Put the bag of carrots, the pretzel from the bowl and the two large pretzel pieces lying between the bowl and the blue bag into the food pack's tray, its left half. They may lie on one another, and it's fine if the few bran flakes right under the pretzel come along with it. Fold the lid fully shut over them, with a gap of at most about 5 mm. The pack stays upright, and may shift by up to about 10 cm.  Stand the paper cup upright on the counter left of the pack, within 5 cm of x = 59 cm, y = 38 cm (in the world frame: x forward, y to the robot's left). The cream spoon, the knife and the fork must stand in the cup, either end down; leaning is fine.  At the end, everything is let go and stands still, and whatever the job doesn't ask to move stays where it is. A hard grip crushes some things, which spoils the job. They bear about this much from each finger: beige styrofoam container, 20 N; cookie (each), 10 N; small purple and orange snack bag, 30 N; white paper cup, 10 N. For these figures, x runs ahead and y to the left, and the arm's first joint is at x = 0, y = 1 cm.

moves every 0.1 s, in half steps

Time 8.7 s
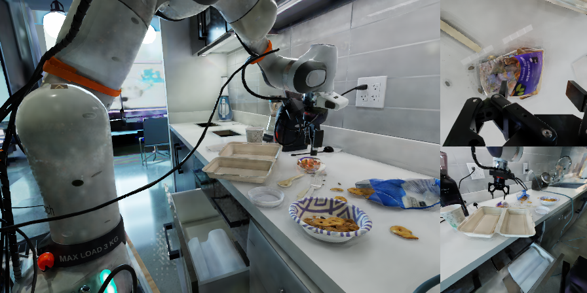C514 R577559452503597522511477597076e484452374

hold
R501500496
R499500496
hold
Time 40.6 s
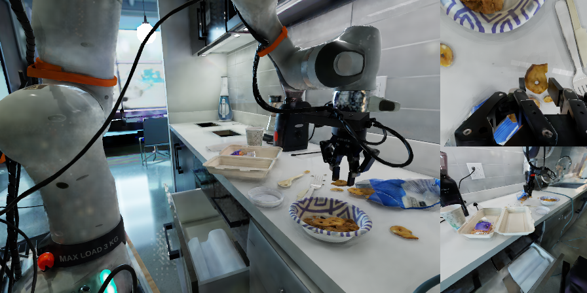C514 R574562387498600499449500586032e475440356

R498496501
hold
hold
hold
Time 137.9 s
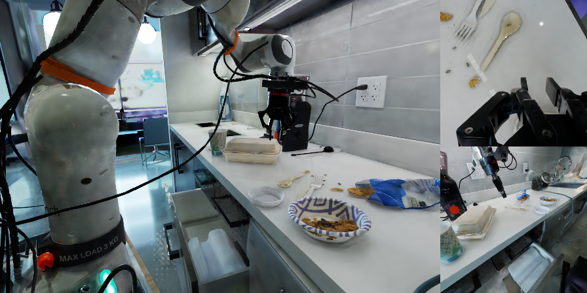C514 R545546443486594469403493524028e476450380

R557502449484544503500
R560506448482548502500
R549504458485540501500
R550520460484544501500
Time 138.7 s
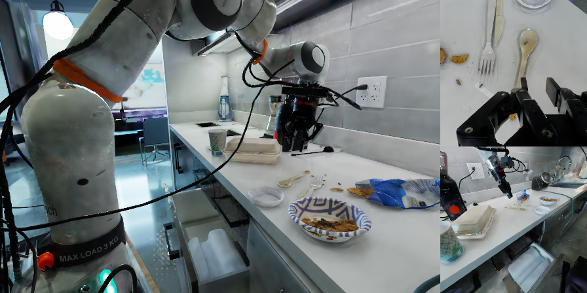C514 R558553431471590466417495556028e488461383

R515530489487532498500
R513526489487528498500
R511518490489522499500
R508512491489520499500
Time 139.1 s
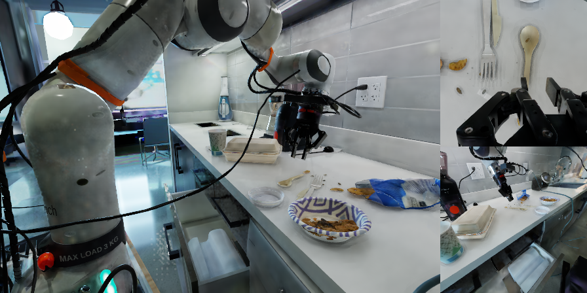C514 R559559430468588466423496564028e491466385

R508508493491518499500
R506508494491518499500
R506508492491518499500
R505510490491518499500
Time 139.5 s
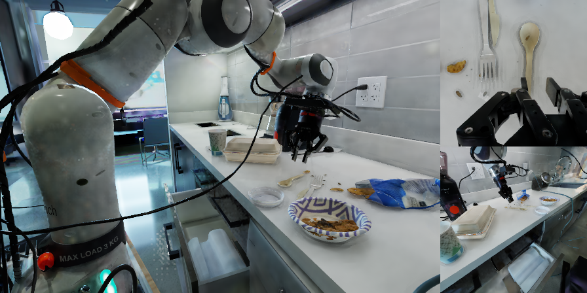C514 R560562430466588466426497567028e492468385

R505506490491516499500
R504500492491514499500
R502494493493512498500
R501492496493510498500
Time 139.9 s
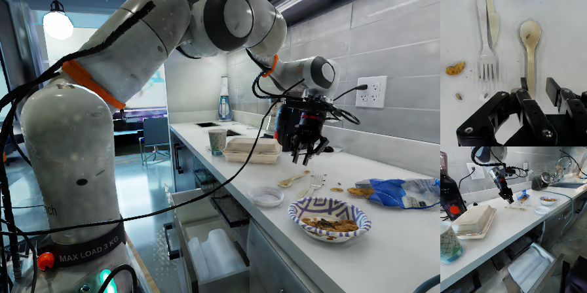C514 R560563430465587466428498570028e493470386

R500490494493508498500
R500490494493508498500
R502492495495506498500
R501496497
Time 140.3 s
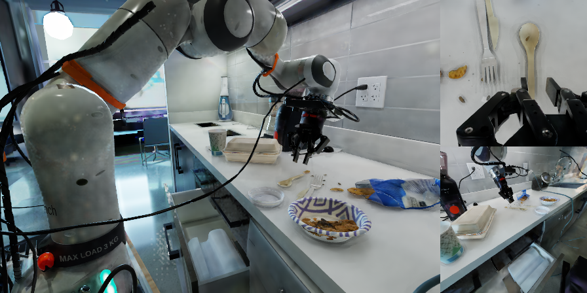C514 R561562429464587466430499572028e493470386

hold
hold
hold
hold
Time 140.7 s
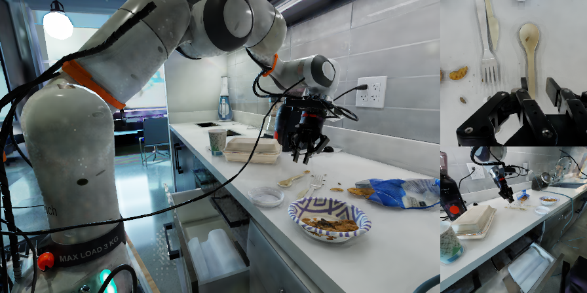C514 R561562429464587465431501572028e493470386

hold
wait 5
R499516498
R497530499
R497532499
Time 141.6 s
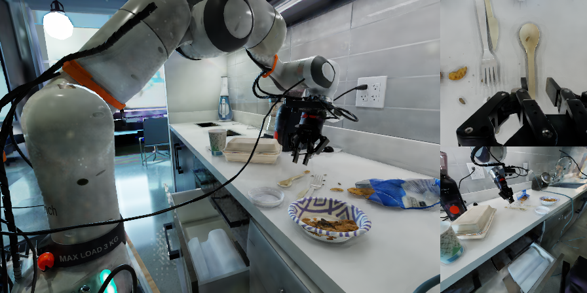C514 R560563429464586465431501572028e493471386

R498538501
R501540502
R503538503
R503532503
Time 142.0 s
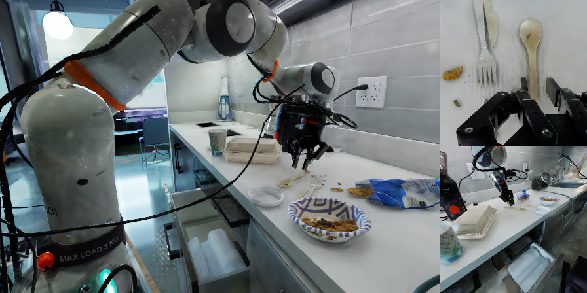C514 R560567429463586464431500572028e494472387

R501530504
R501528502
R501524502
R501526502
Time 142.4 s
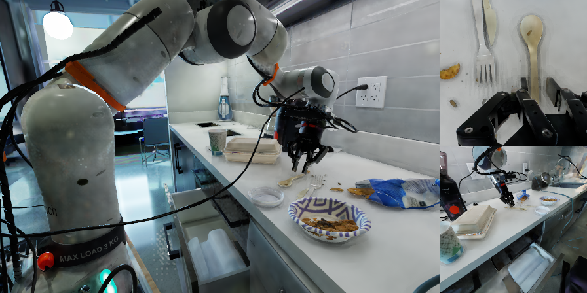C514 R560570429463586464431500572028e495473387

R501526502
R501522502
R501518502
R501514502
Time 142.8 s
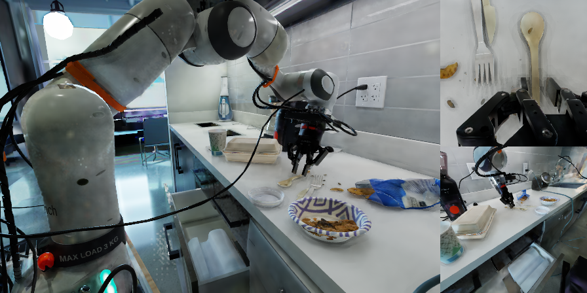C514 R560572429463586464431500572028e495474387

R501512502
R500508500
hold
hold
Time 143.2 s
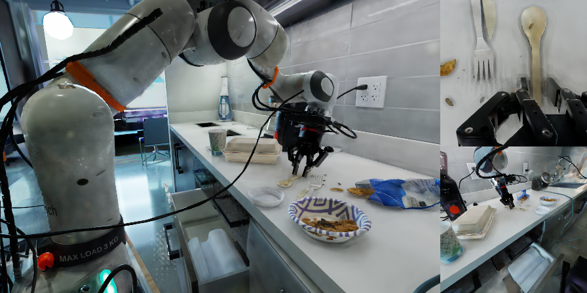C514 R560573429464586465430501572028e495474387

hold
hold
hold
hold
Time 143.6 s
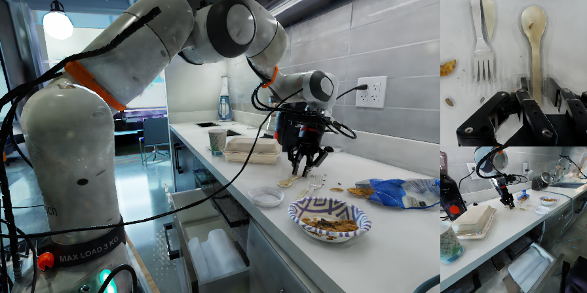C514 R560573429465587465431501572028e494473387

hold
hold
hold
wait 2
R499498503501498502472
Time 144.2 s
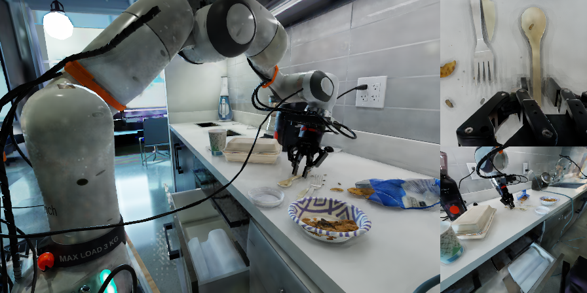C514 R560573429464587465431500572026e494473387

R499498503501498502472
R500498500498498501475
R501500497498500501484
R503500497498500501490
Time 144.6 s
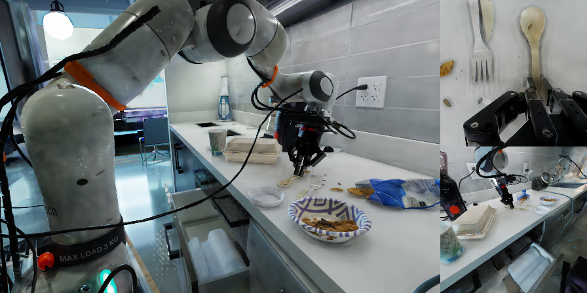C514 R560573430464587466431500572010e494473387

R503500497498500501490
R501500497498500501490
hold
hold
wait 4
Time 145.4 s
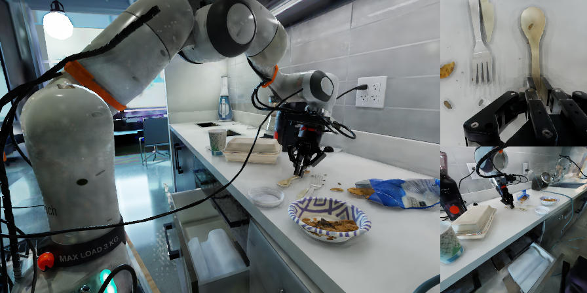C514 R560573429464587465431500572010e494473387

R504500501
R504500501
R504500501
R504502501
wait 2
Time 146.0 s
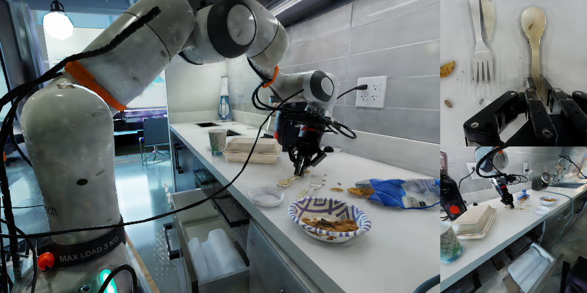C514 R560573429464587465431500572010e495473387

hold
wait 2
R498476501
R497452503502498499490
R489418512511490496490
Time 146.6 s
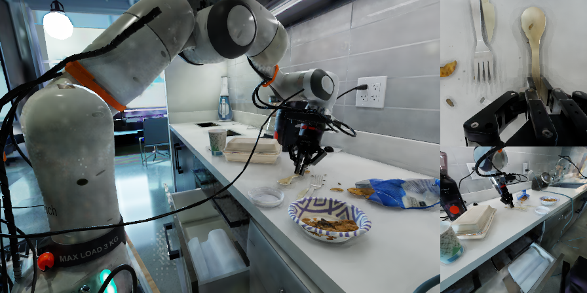C514 R560571430464587465431500572010e494472387

R480390522523482494490
R467370528533476493490
R455362530539472491490
R444370534544472491490
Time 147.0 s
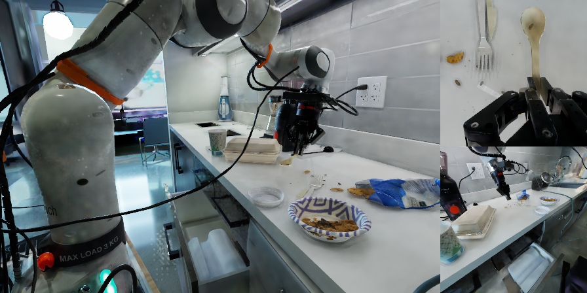C514 R560554435471592472423495564010e489462383

R433380538547470490490
R423396545550470491490
R416408552550470491490
R413428555545472491490
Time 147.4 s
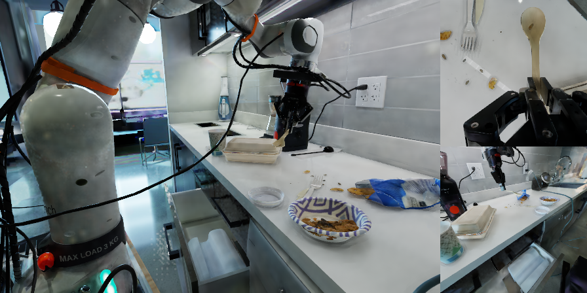C514 R553537444478597488415487550010e479449376

R413444555542474492490
R424462545535478492490
R425470547535480492490
R426474550535480492490
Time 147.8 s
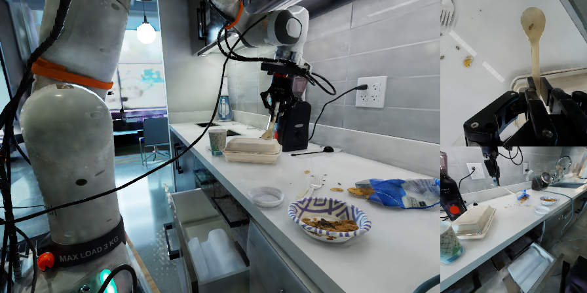C514 R544530454482598501409483538010e471442372

R431476547533482491490
R430474549533482491490
R429470552533480491490
R433472546531482492490
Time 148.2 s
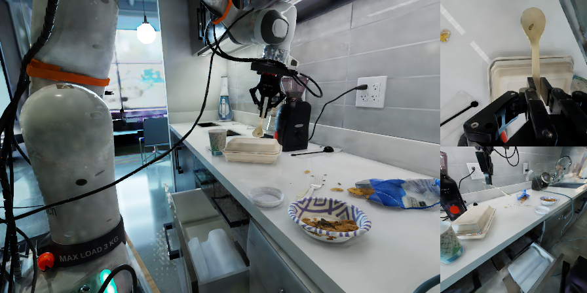C514 R535526463484598513406481527010e465439369

R430472549532482489490
R429470552532482489490
R433474546530482490490
R432472549530482490490
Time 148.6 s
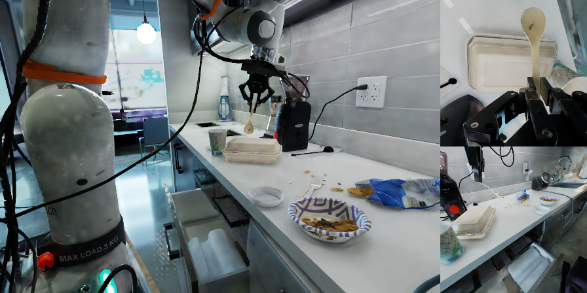C514 R527522473485596524403480516010e460436367

R433472550532482489490
R437474545530484490490
R436472547532484489490
R434472548532482489490
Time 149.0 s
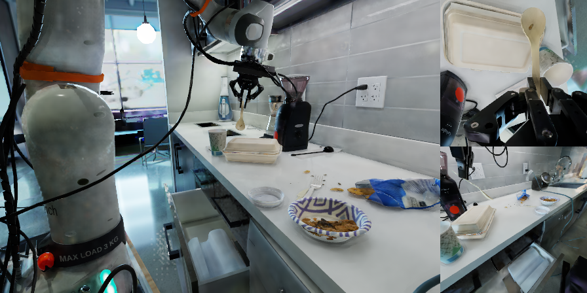C514 R519518483484592536402482504010e457435366

R441474543530484488490
R439474544530484488490
R438472547532484487490
R443474543530486488490
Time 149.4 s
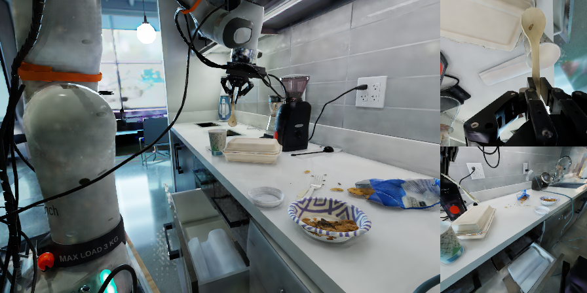C514 R510514492483587546401485493010e454434366

R441474543530486488490
R441474545532486487490
R446478540530486488490
R451490536527488487490
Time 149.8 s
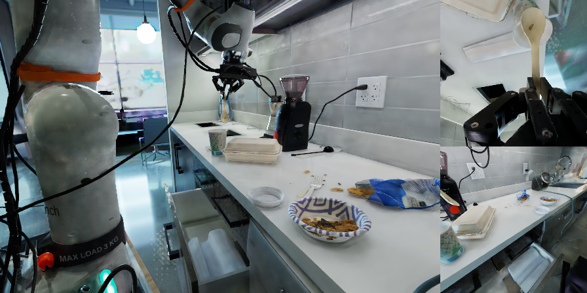C514 R501510502481580556402489482010e452434367

R457500529523490488490
R464506525521492488490
R470508519520494489490
R480510511514496491490
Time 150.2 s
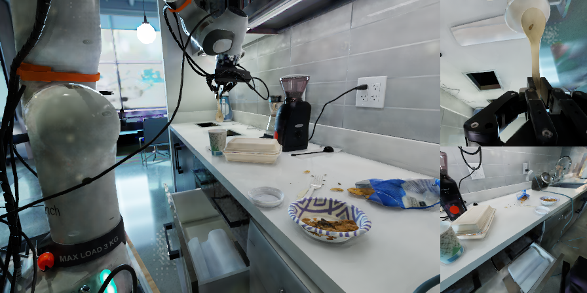C514 R495509507479575562403493475010e451434367

R488514508512498492490
R492514507512500492490
R492516509512500492490
R492516507510500492490
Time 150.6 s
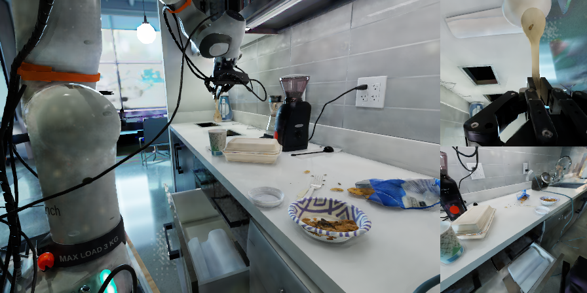C514 R493510510478573565404495473010e451434368

R492516507510500492490
R494516506510500492490
R497514503508502493490
R499514498506502494490
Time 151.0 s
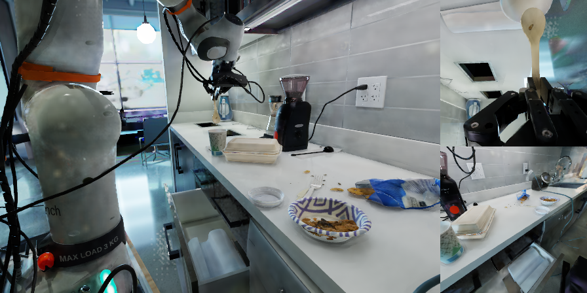C514 R491511512477572566405497470010e452435369

R502510495504504494490
R504508492504504494490
R506508492504504494490
R506508492504504494490
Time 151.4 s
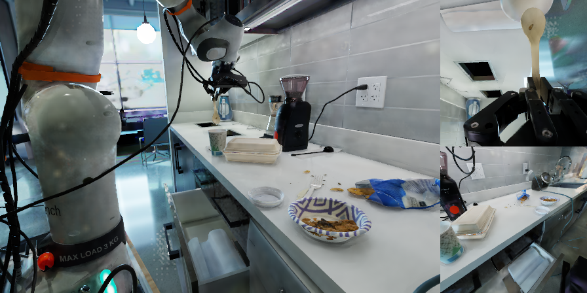C514 R491511512478571567404498470010e452435369

R505508490502504495490
R503506490
R501500491
R499496492
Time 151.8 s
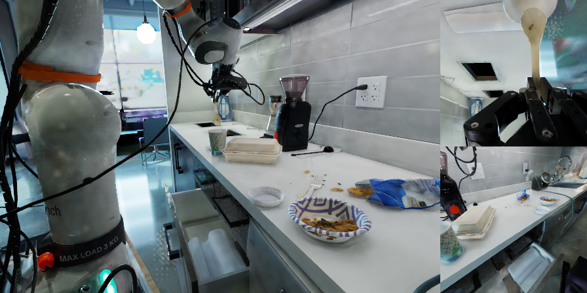C514 R491513512480571568404499472010e452435369

R499492492
R500494494
R501496496
hold
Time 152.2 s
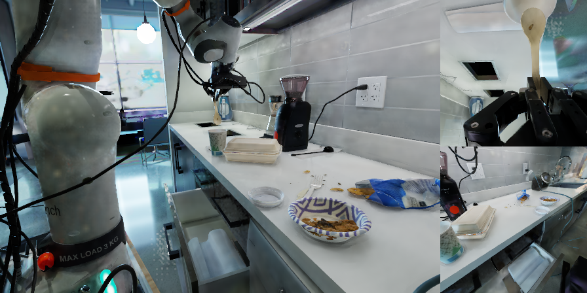C514 R491512511481571568404500472010e451434368

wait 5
R498524501
R498548501
R501572502
R504588505
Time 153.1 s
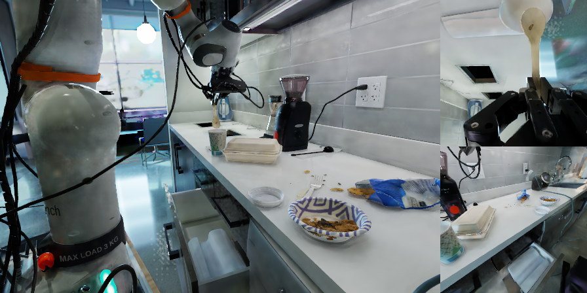C514 R490517510479571567404499472010e451435369

R508596510
R508592512
R508572512
R508560512
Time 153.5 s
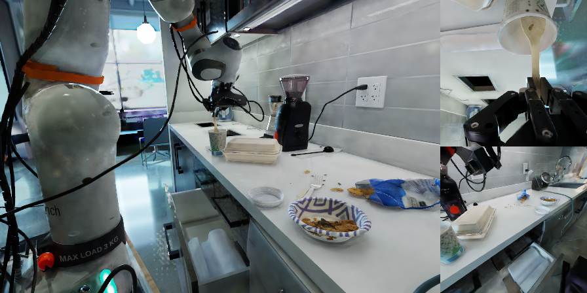C514 R490530509479571567404498472010e455437373

R508548512
R508542512
R506538513
R506532513
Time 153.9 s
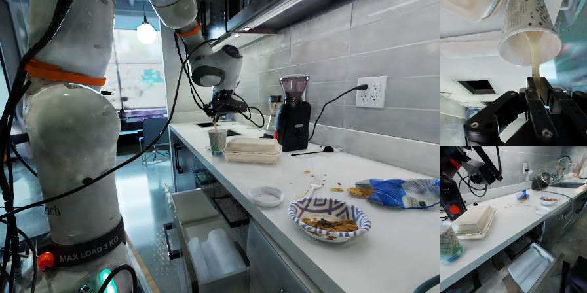C514 R491535509479571567404498472010e457438375

R506528511
R506526511
R508526510
R508528510
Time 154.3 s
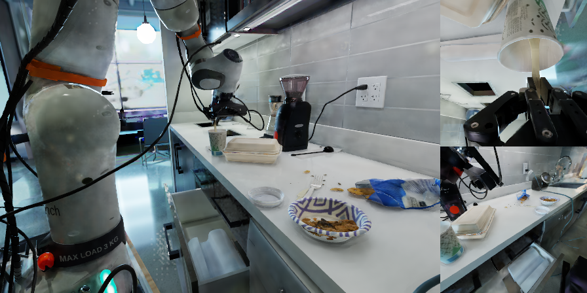C514 R490538510479571567404498472010e458439376

R508528510
R506522511
R506516511
R506510511
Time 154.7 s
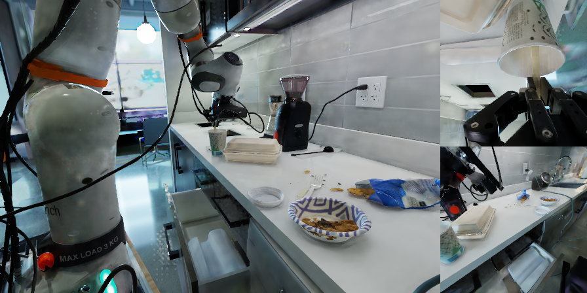C514 R491540510479571567404498472010e459439376

R506508511
R506506511
R505506509
R505504509
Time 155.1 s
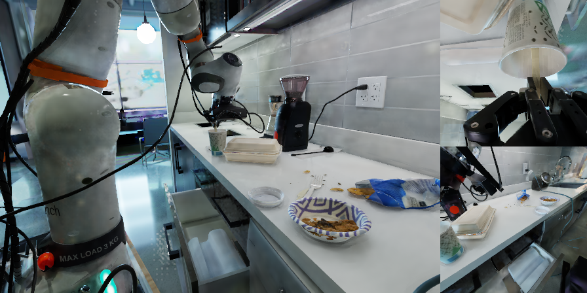C514 R491541510480571567404499472010e459440377

R503502508
R503498508
R503496508
R502496506
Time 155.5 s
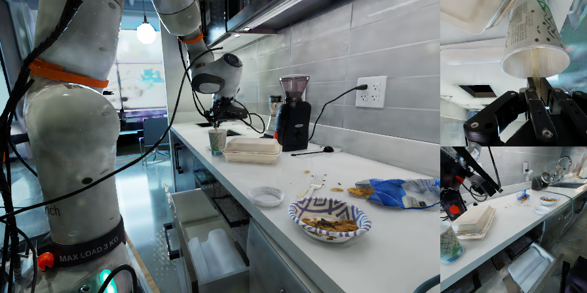C514 R491541511480571568404500472010e460440377

hold
hold
hold
hold
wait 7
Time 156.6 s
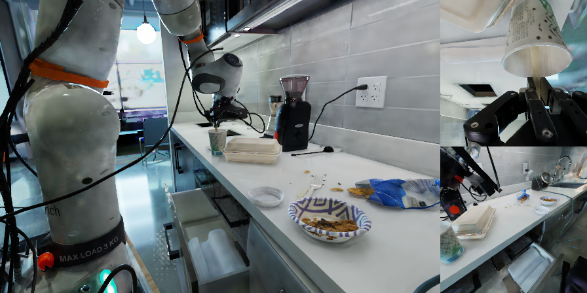C514 R492541511480571568404500472010e460440378

R497500499500500500514
R499500498500500500514
R499500498500500500514
R499500498500500500506
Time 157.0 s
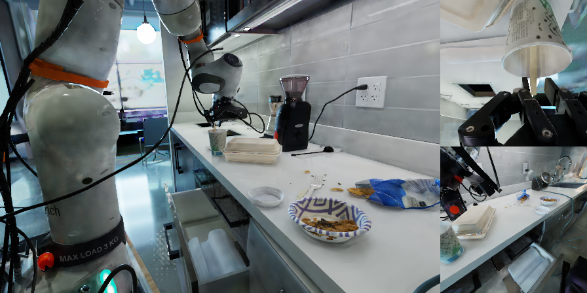C514 R491541511480571568404500472024e460440377

R506478479
R510454463
R522434435498502501521
R530420407494504502521
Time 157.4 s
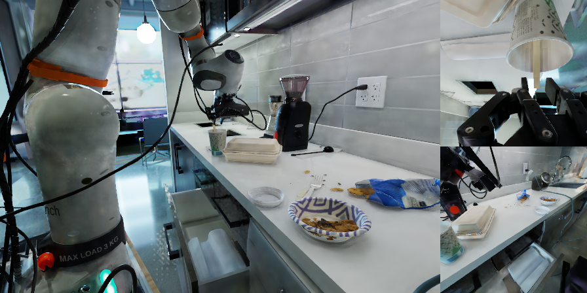C514 R494536509481570569404501473030e458439375

R538440390482508504518
R543466380472512505510
R535490391470514506500
R536506395469516508500
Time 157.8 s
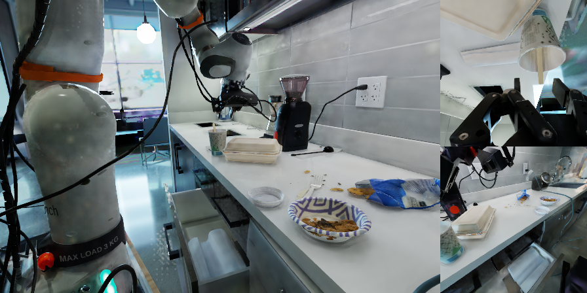C514 R502530497484575564402498478044e454435368

R539516398467516509500
R535516406469514508500
R541514404468516507500
R542514401467516507500
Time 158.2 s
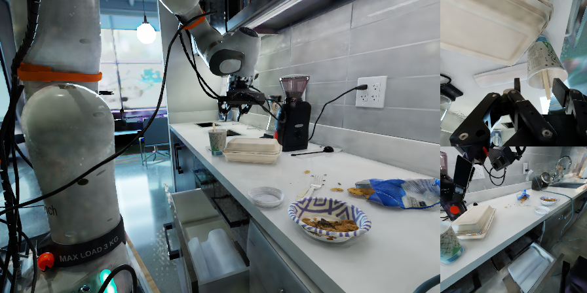C514 R509533487486582555401493485044e453434365

R538512407468516507500
R542510405468516507500
R545510402467518507500
R539508411468516507500
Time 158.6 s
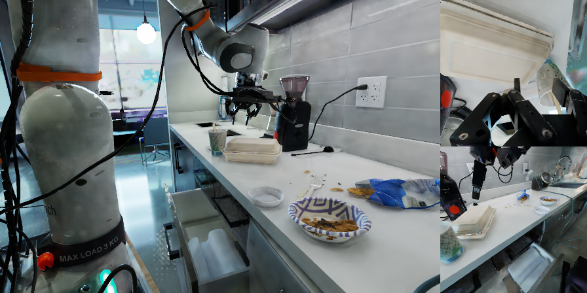C514 R517536476487589544401489494044e454434364

R544506411468518507500
R548504412468518507500
R544502419471518508500
R549504416469518508500
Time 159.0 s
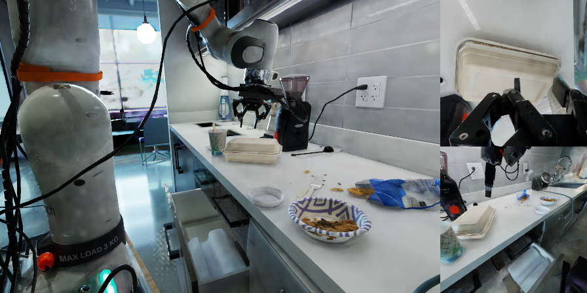C514 R523537465488593534401486503044e455434363

R553506412467520507500
R549508422468518507500
R554512422468518507500
R557516419467518507500
